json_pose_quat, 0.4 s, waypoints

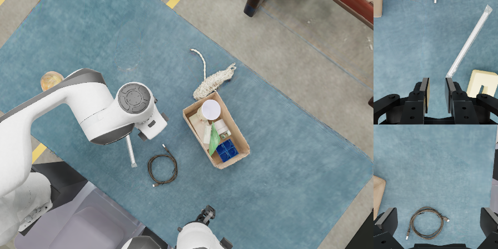R 337 -247 311, 2 1 -100, -100 -2 -2, 85. L 475 88 242, -7 7 -99, -99 14 8, 18. Camera 489 -91 1307, 5 4 -100, 64 -77 0
{"right": {"position": [0.337, -0.247, 0.311], "rotation": [0.009, -0.715, 0.699, -0.004], "gripper": 0.085}, "left": {"position": [0.475, 0.088, 0.242], "rotation": [0.005, 0.652, -0.756, -0.051], "gripper": 0.018}}

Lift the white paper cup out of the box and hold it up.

{"left": {"position": [0.574, -0.017, 0.212], "rotation": [-0.001, 0.603, -0.794, -0.078]}}
